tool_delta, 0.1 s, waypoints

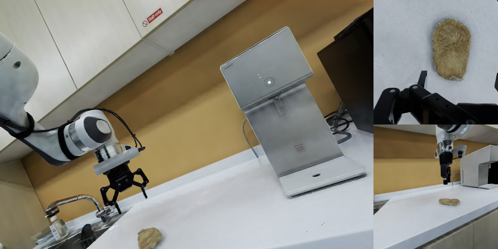R -269 145 631, -1 100 -1, -92 -1 -40, 88. Camera 271, 2 -3 100, 90 45 0

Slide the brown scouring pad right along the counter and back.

R503501496501499501501
